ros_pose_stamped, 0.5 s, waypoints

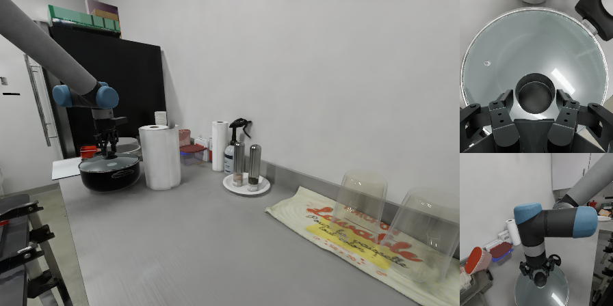R 466 386 159, 0 0 -100, -71 -70 0, 57. Camera 281 -599 438, 67 68 -31, 72 -70 3
pose: {position: {x: 0.4663, y: 0.3858, z: 0.1588}, orientation: {x: 0.923, y: -0.386, z: -0.001, w: 0.002}}
gripper: {position: 0.0569}

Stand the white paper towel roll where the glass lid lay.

pose: {position: {x: 0.4858, y: 0.3708, z: 0.2479}, orientation: {x: 0.924, y: -0.383, z: -0.002, w: 0.003}}
gripper: {position: 0.0571}
